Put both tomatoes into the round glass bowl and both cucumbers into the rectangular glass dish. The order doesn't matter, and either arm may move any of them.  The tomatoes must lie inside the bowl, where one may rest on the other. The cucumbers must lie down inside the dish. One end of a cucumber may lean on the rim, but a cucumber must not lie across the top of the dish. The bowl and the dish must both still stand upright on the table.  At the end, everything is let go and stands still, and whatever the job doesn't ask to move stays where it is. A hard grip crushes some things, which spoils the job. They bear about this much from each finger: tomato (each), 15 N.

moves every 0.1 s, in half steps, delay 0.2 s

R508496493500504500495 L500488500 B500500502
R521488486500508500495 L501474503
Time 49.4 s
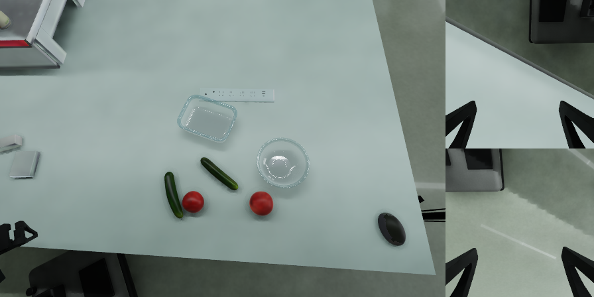C570 R382671163500600500590500545089e359584089 L339672239498600497410497456089e269583268

R543476468500526500490 L501446503504500497500
R560468452498540499490 L504424504504500496500e484438483
R568466440497548496490e486466493 L505432507504498496500e487438480
R563468442498546499490e488466496 L505452512504500496500
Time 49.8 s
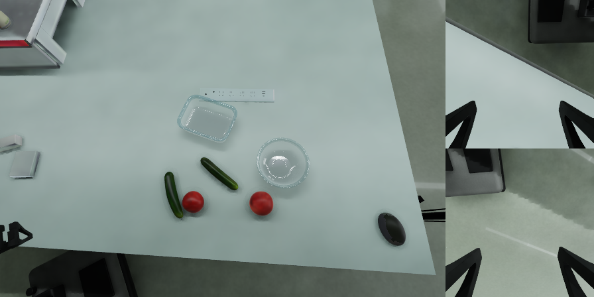C570 R389667159499600501595501531075e358581088 L339664238498600497410497457089e268580267

R554468460499530497490 L506476510
R544472475498516495490 L501490503
R516488486499508497494 L500494500e504484493
R508494493 L500496500e504484493
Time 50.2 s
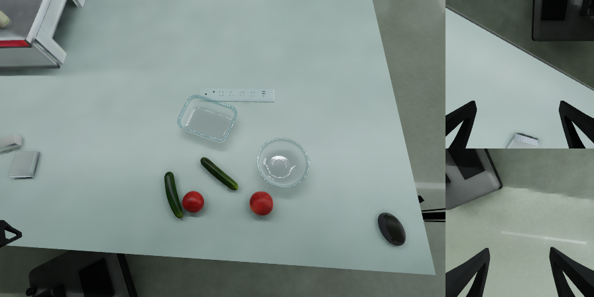C570 R398662151499600500600500509060e356577087 L340658240500600499410500456089e266573265

R507496495 L507492504
R508496497 L508492502
R506496496
R508496497
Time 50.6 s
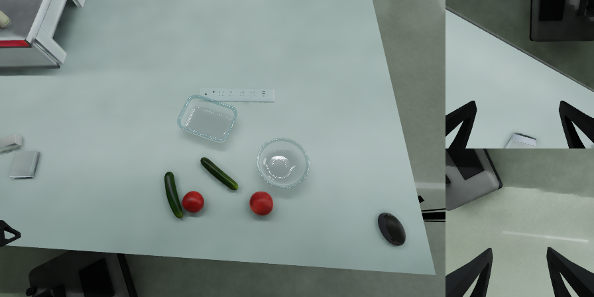C570 R397662150499600500600501508057e356577087 L339658239499600499410499456089e267572264

R506498496
R504498497
hold
hold
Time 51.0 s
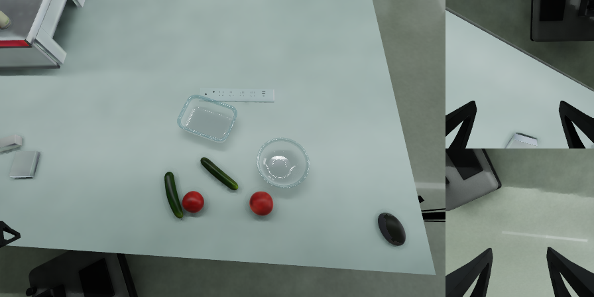C570 R398662150499600500600501507057e356577087 L339658239500600499410499457089e266571264

hold
B505499505
B509497509
B514495512
B517494514
B518493514
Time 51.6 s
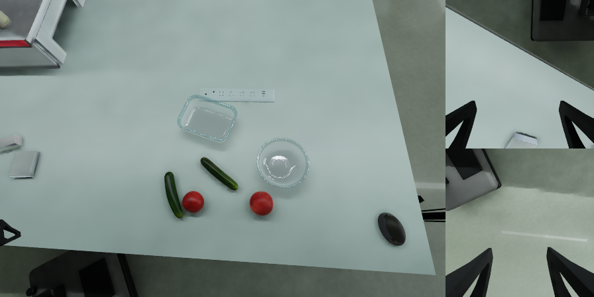C570 R400662151500600500600500508057e358577088 L340658241500600499411499455089e267571264

B518493514
B518493514
B518493514
B518493514
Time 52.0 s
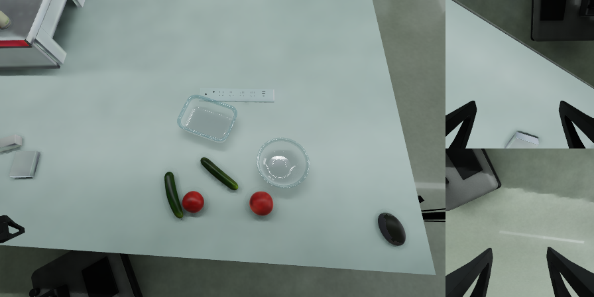C570 R405662155500600500599500511057e365577091 L342658243500600499412499453089e268571264

B518493514
B518493514
B518494514
B518494514
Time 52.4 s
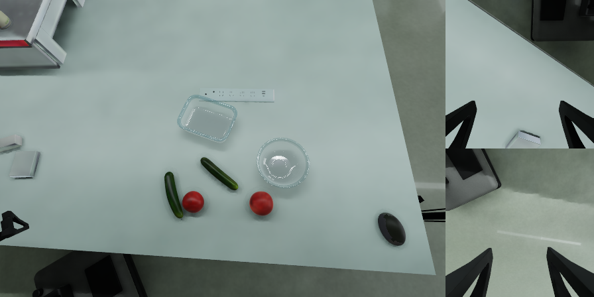C570 R410662160500600500599500514057e372577094 L345658245500600499413499450089e270571265

B518494514
B518493514
B518493513
B518493514
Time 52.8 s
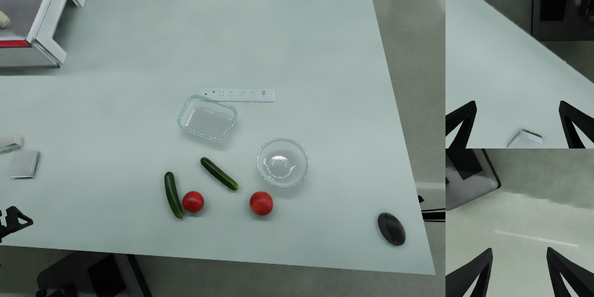C570 R415662164500600500598500517057e379577098 L347658248500600499415499447089e272571265

B518493514
B518493514
B518493514
B518493514
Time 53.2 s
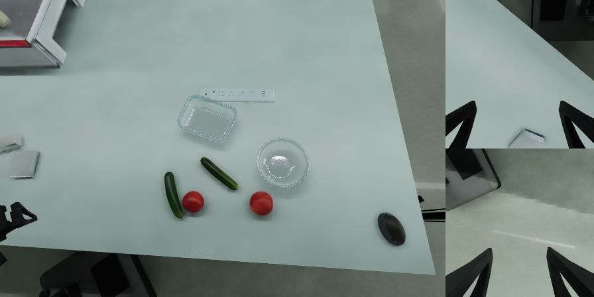C570 R420662169500600500598500520057e386577101 L350658250500600499417499445089e274571265

B518493514
B518493514
B518493514
B518493514
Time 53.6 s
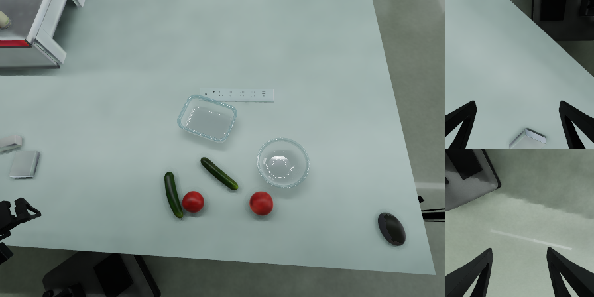C570 R425662174500600500597500523057e393577105 L352658253500600499418499442089e276571265

B518493514
B518493514
B518493514
B518493514
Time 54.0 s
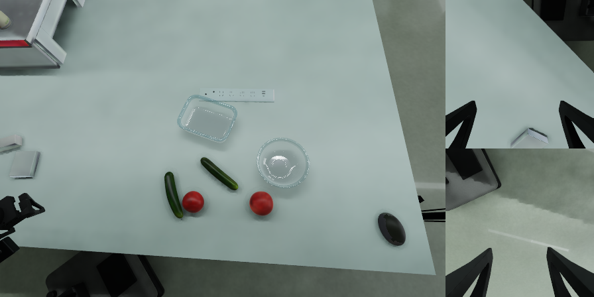C570 R429662179500600500597500526057e400577109 L354658256500600499420499440089e278571266

B518493514
B518493514
B518493513
B517493514
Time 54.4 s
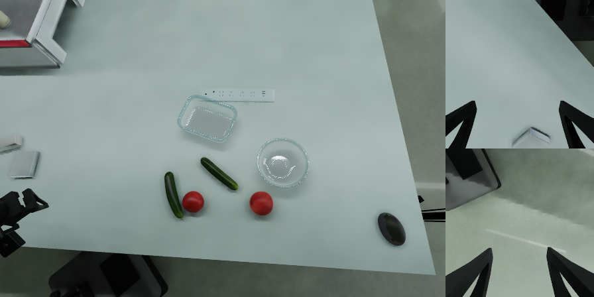C570 R434662184500600500596500529057e406577113 L356658258500600499422499438089e280571266

B517493514
B517493514
B518493514
B518493513
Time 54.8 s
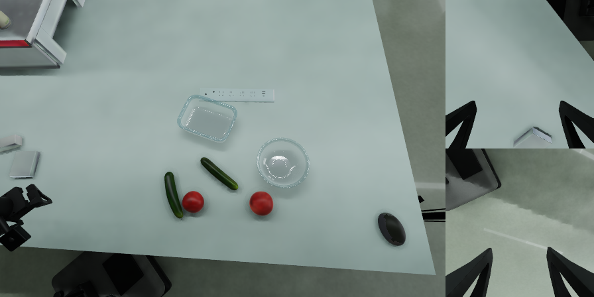C570 R438662189500600500595500532057e413577117 L358658261500600499424499435089e282571267

B518493514
B518493514
B518493514
B518493514
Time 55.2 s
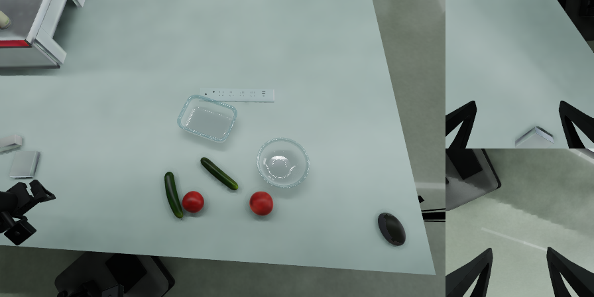C570 R442662194500600500594500535057e419577122 L360658264500600499426499433089e283571267

B518493514
B518493514
B518493514
B518493514
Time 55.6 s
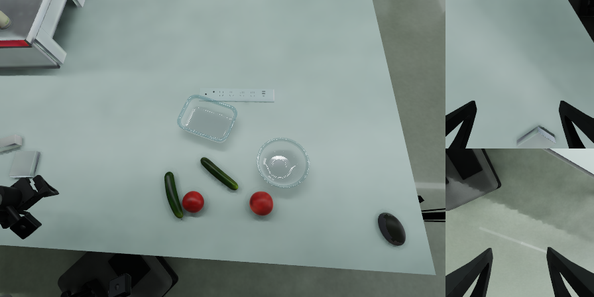C570 R446662199500600500593500537057e425577127 L362658267500600499428499431089e285571268

B518493514
B517493514
B517493514
B517493514
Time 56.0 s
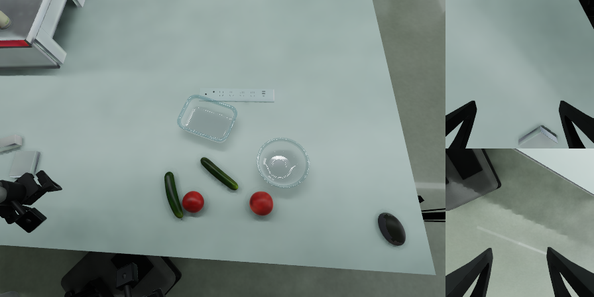C570 R450662205500600500592500540057e431577132 L364658270500600499430499429089e287571269

B518493514
B518493514
B518493514
B518493514
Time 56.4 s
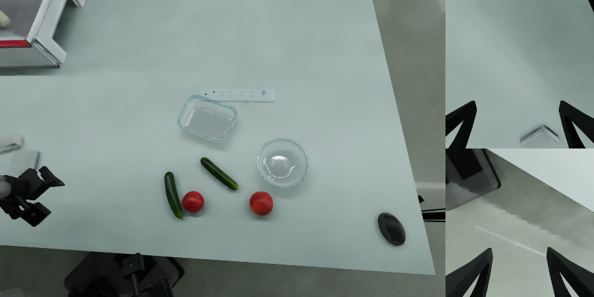C570 R453662210500600500590500543057e437577137 L366658273500600499432499427089e289571269

B518493514
B518493513
B518494514
B518494514
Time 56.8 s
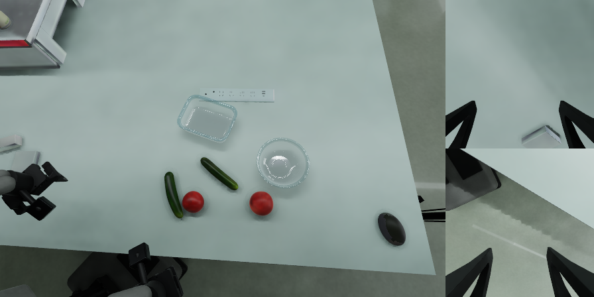C570 R457662216500600500589500546057e443577142 L367658276500600499434499425089e291571270

B518494514
B518494514
B518494514
B518494514
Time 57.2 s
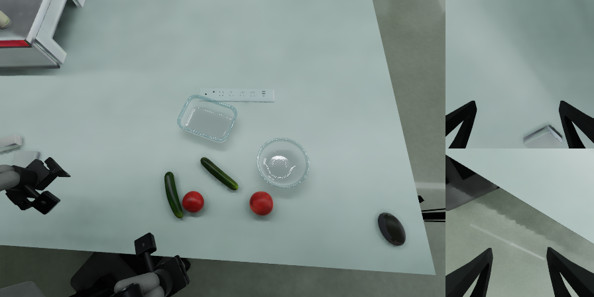C570 R460662222500600500588500548057e448577147 L369658279500600499437499423089e292571271

B518494514
B518494514
B518494514
B518494514
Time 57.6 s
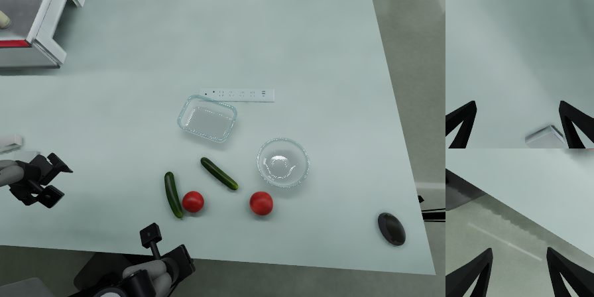C570 R463662227500600500586500551057e453577153 L370658282500600499439499421089e294571271

B518494514
B519494514
B519494514
B519494514
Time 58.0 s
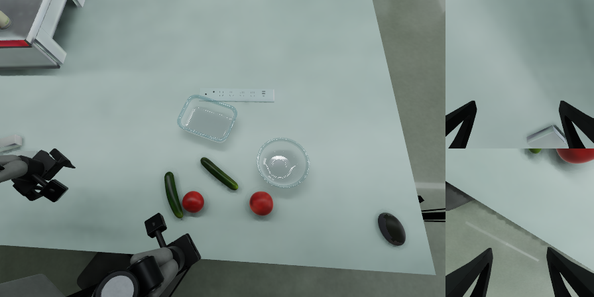C570 R466662233500600500584500553057e459577158 L372658285500600499441499419089e296571272

B518494514
B518494513
B518494514
B518494514
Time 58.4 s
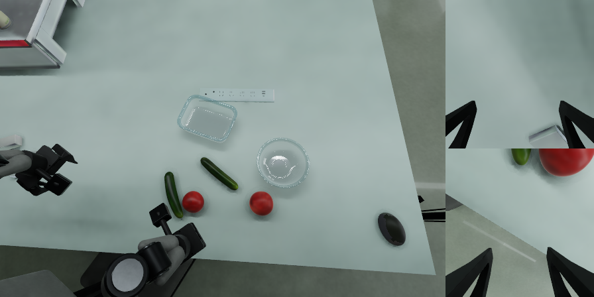C570 R469662240500600500583500556057e464577164 L373658288500600499444499417089e298571273

B518494514
B518494514
B518494514
B518494514
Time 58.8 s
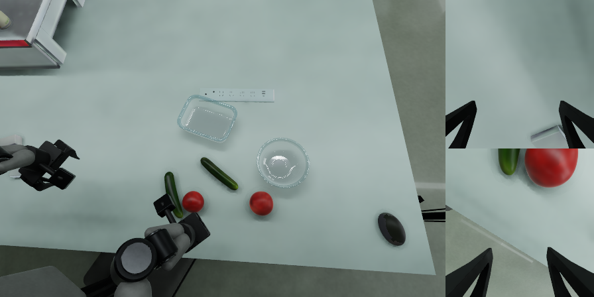C570 R472662246500600500581500558057e469577170 L374658291500600499446499416089e299571274

B518494514
B518494514
B518494514
B519494514
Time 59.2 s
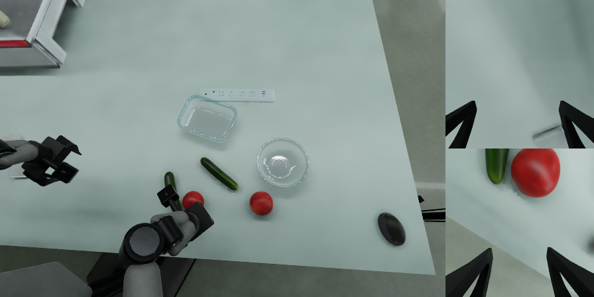C570 R474662252500600500579500561057e473577176 L375658295500600499449499414089e301571275

B519494514
B519494514
B518494514
B518494514
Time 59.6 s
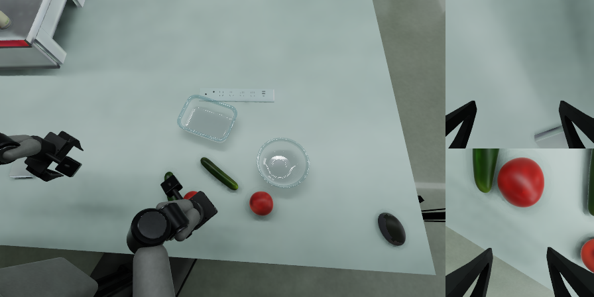C570 R476662258500600500577500563057e478577183 L376658298500600499451499413089e302571276

B518494514
B518494514
B518494513
B518494513
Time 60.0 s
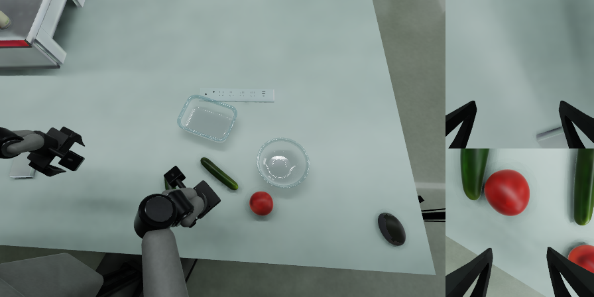C570 R478662265500600500576500566057e482577189 L377658301500600499454499411089e304571277

B518494514
B518494514
B518494514
B519494514
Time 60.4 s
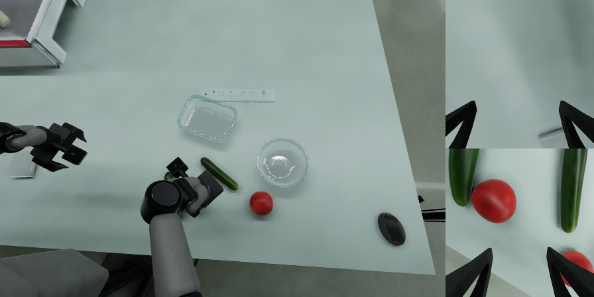C570 R480662271500600500574500568057e486577196 L378658305500600499457499410089e306571279

B519494514
B519494514
B518494514
B518494514
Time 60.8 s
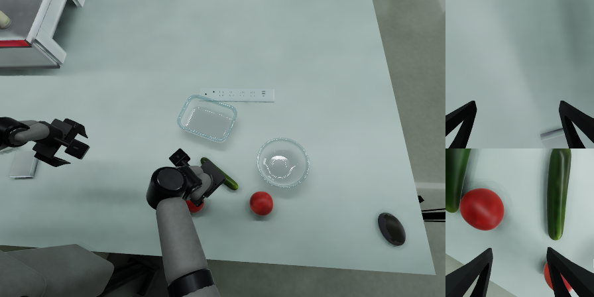C570 R482662278500600500572500570057e490577202 L379658308500600499459499409089e307571280

B518494514
B518494514
B518494514
B518494514
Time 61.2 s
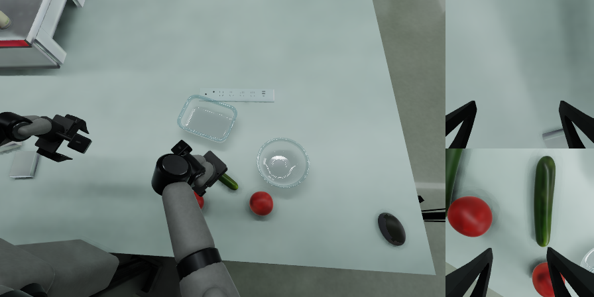C570 R483662284500600500569500572057e493577209 L379658312500600499462499407089e308571281

B518494514
B518494514
B514495509
B509497505
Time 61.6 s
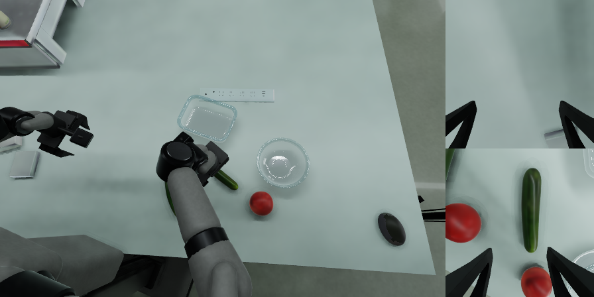C570 R484662291500600500567500574057e497577215 L379658315500600499465499406089e310571282

hold
hold
hold
hold
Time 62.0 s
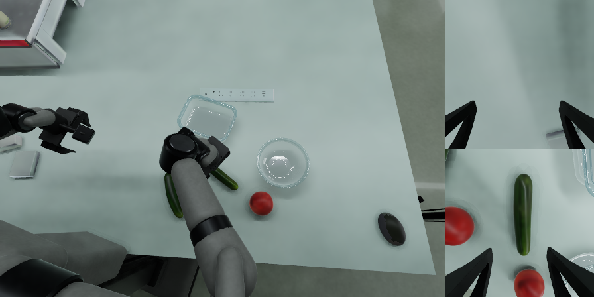C570 R485662293500600500567500575057e498577219 L380658316500600499466499406089e310571283

R502512499
R506524498
R512552498
R513576495499498503500
R507590495
R505590496
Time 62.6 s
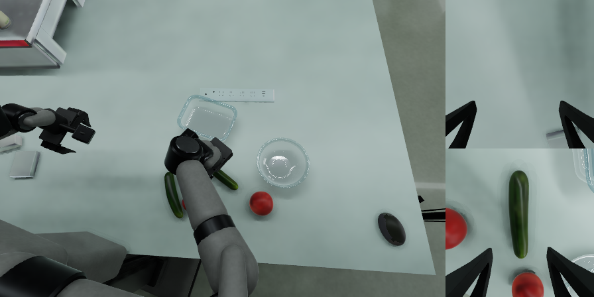C570 R488669293500600500567500574057e499580220 L380658316500600499466499406089e311571283

R497574499
R495560498
R496542499
R498532501
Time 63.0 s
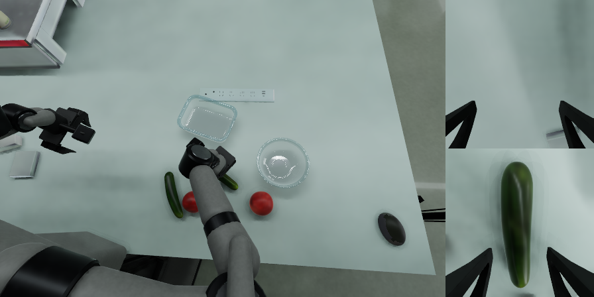C570 R489683292500600499567501574057e500588222 L380658316500600499466499406089e311571283

R498518501500498500494
R496508501500498500494
R497504503502498499489
R498504501500498500489
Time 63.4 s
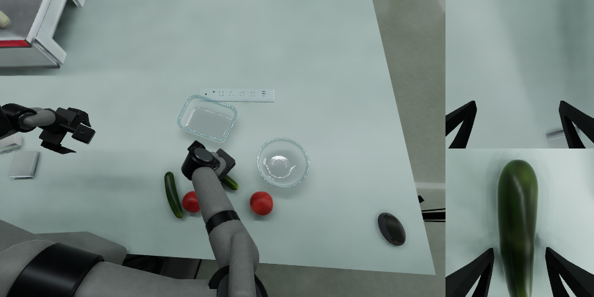C570 R488687292499600499567501575051e500590224 L380658316500600499466499406089e311571283

R498504501500498500489
R498504501500498500489
R498502501500500500489
R500502500500500500489
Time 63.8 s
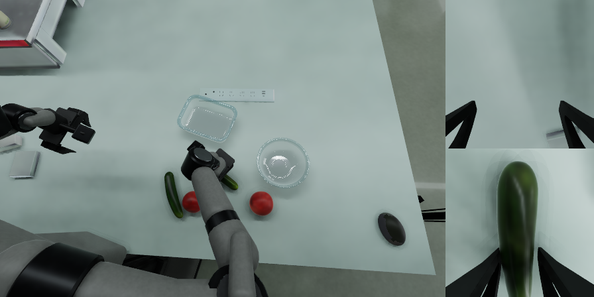C570 R488687293500600500566500575033e500591224 L380658316500600499466499406089e311571283

R500502500500500500489
R499502498500500500494
R499502498500500500494
R499500498500500500494
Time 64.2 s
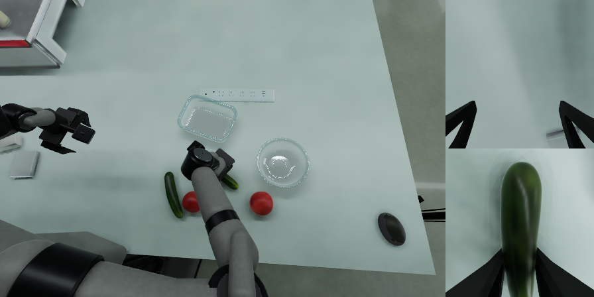C570 R488687293500600500566500575030e500591224 L380658316500600499466499406089e311571283

R499500498500500500505
hold
hold
R500486500
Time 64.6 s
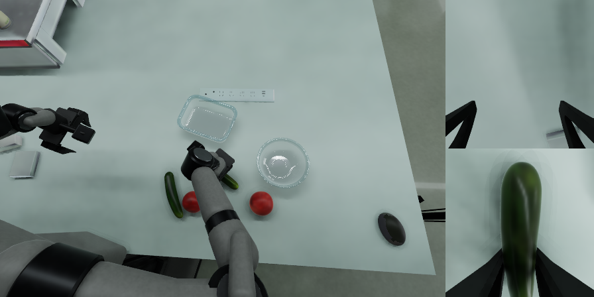C570 R488687293500600500566500575030e500589223 L380658316500600499466499406089e311571283

R500472500
R498432507
R503396514
R502374544503496497500
R500374561503492497500
R490402592504484499500
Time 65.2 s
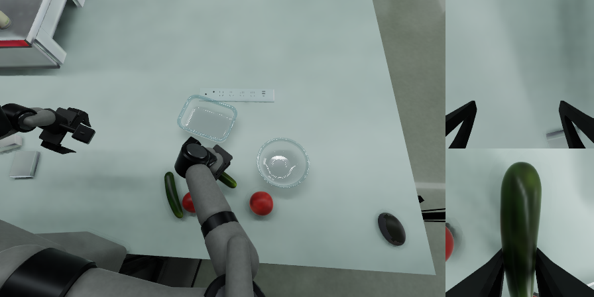C570 R487673294498600497565503576030e499584224 L380658316500600499466499406089e311571283

R483426616504478499500
R473460630504472499500
R464476635504470499500
R468488626504474501500
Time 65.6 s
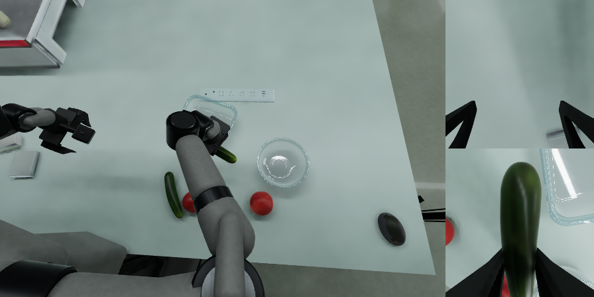C570 R485660313499600498554502584030e497582234 L380658316500600499466499406089e311571283

R469490617503478501500
R476492584502486499500
R481496555502494499500
R488492525
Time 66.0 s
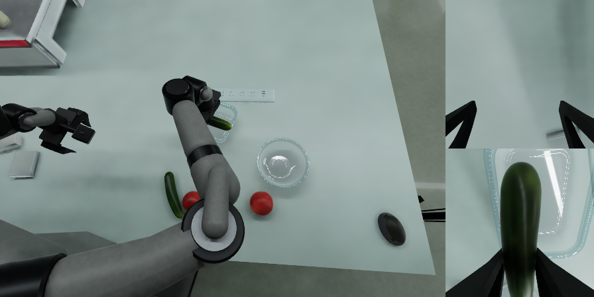C570 R480661335499600499541502591030e492587249 L380658317500600499466499406089e310571283

R502488512
R501490504
R501490504
R501490504
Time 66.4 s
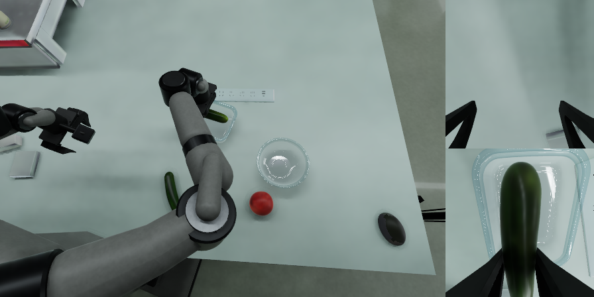C570 R478661338499600499540502592030e490589253 L380658317500600499466499406089e310571283

R501488504
R502490506
R502492506
R501494502
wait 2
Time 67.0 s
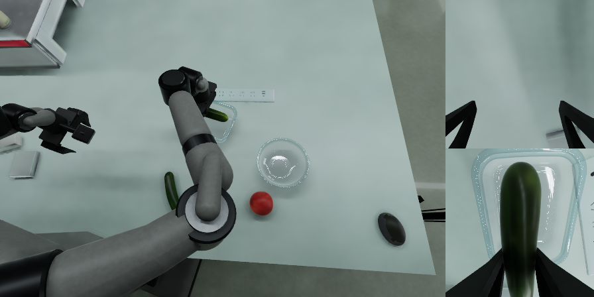C570 R479660338499600499540501592030e490589253 L380658317500600499466499406089e310571283

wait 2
R497512499
R497524497
R495554493500498500500
R492578490
R489598487498496501500
R490600489
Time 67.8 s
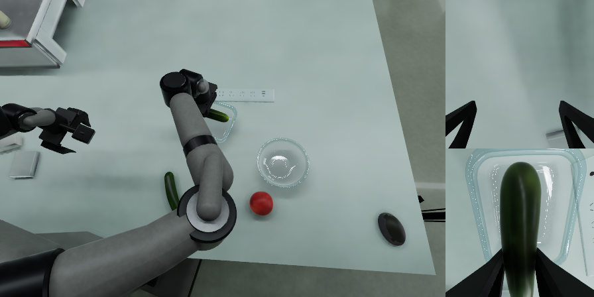C570 R478666338500600501540499592030e490592254 L380658317500600499466499406089e310571283

R494580494
R494562496
R496544499
R497534499
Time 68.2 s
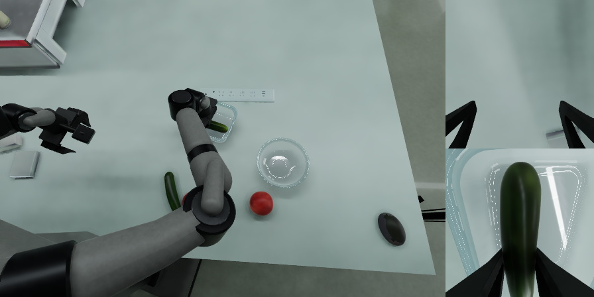C570 R477681336499600499538501592030e489599255 L380658317500600499466499406089e310571283

R499522498500498500514
R499516498500498500510
R499512498500500500506
R499510498
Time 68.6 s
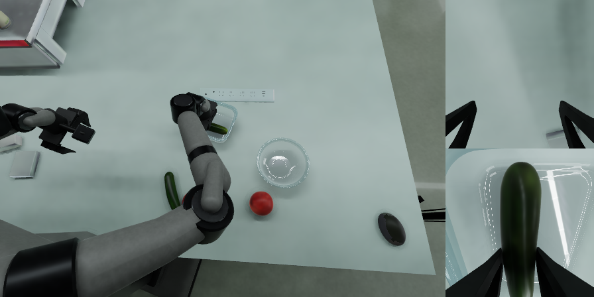C570 R477684337500600500538500593040e489601255 L380658317500600499466499406089e310571283

R499510498
R499510496
R497508497
R499504498
